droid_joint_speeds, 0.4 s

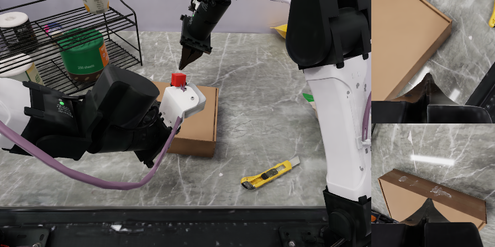R joints 25 131 117 -54 -14 31, 432 -34 99, 24 38 -89, 1 -92 -39, 0. L joints -67 78 35 5 -14 1, 175 -1 85, 53 -61 -60, -82 -54 -17, 0. Camera -148 -18 495, 68 -4 -73, -2 -100 3

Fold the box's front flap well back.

[-0.19, 0.48, 0.25, -0.26, -0.62, 0.03, 1.00, -0.02, 0.25, -0.49, 1.16, -0.03, 1.14, 1.00]
